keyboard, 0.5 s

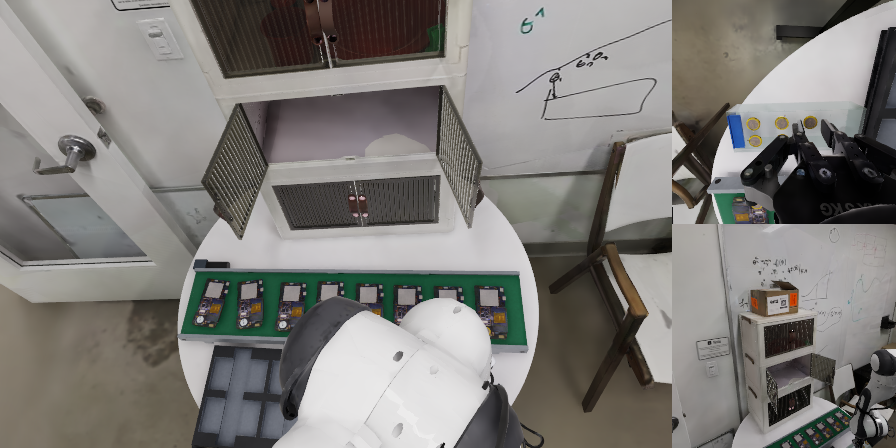R 66 1105 231, 1 100 0, -100 1 9, 30. Camera 1166, -13 84 53, 99 15 0

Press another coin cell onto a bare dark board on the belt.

> x1
